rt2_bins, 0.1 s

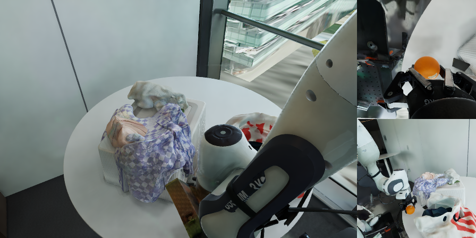R 343 151 62, -1 0 -100, 100 6 -1, 73. Camera 77 340 706, 72 -27 -64, -35 -94 0

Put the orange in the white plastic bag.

0 128 128 126 128 128 128 158
